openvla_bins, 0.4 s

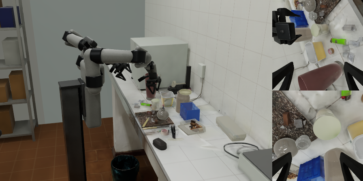R 131 3 1919, 15 95 27, 43 -31 85, 74. L -63 -108 2022, 67 71 -22, -54 67 52, 78. Camera 814, 0 -94 -34

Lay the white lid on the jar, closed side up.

done
